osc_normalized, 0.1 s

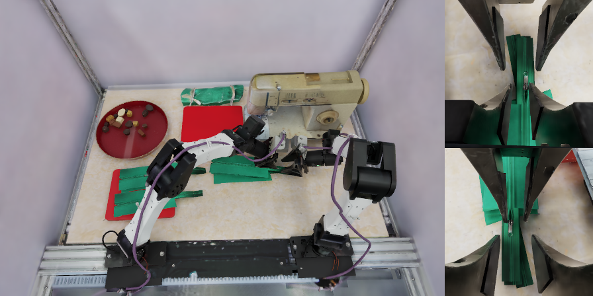R 287 -224 49, 18 91 -38, 98 -20 1, 41. L 295 -190 52, -17 -82 -54, -98 20 1, 22. Camera -168 6 954, 51 0 -86, -4 -100 -2

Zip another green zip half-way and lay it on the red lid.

[0.003, -0.003, -0.001, 0.000, 0.000, 0.000, 0.05, 0.000, 0.000, 0.000, 0.000, 0.000, 0.000, 0.51]
